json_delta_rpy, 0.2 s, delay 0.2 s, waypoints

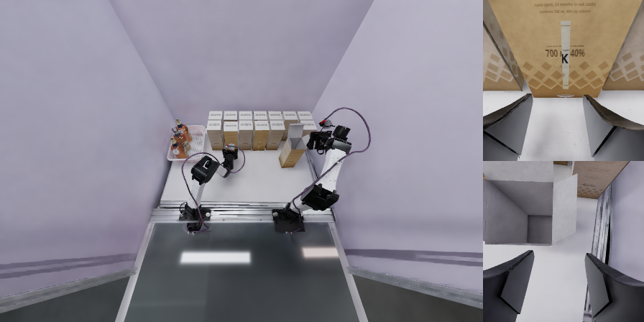R 352 -436 313, 78 4 -62, 7 -100 2, 62. L 484 87 60, 99 0 -10, 0 -100 -1, 61. Camera -165 11 956, 53 -1 -85, 0 -100 1

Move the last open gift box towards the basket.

{"right": {"position": {"x": -5.7, "y": -3.8, "z": -8.6}, "rotation": {"roll": 2.1, "pitch": 2.2, "yaw": 1.3}}, "left": {"position": {"x": 0.2, "y": 0.8, "z": -3.6}, "rotation": {"roll": 0.1, "pitch": 0.3, "yaw": 0.1}, "grip": 0.68}}
